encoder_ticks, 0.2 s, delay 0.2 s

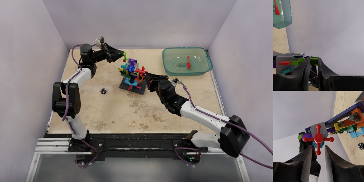R joints 45 70 43 11 29 106, 331 -53 249, 94 24 -26, -29 8 -95, 28. L joints -6 106 74 35 58 -91, 452 96 299, 44 -90 2, -2 1 100, 15. Camera -155 12 954, 48 0 -87, 0 -100 0
2555,2849,2541,2174,2381,3258,28,1980,3259,2895,2447,2706,1009,15

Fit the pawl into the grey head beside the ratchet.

2555,2849,2541,2174,2381,3258,27,1974,3257,2882,2462,2711,1011,0
